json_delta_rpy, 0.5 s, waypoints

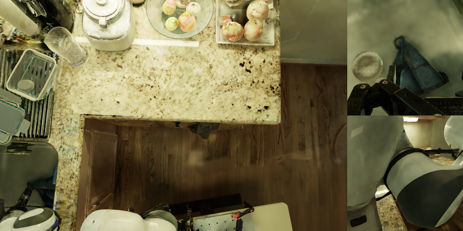R 379 794 41, 29 39 -87, 80 -60 0, 87. Camera 511 139 1044, 11 -3 -99, -16 -99 1

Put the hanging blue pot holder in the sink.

{"arm": {"position": {"x": -6.8, "y": -7.1, "z": 3.0}, "rotation": {"roll": 0.4, "pitch": -0.4, "yaw": 0.1}}}
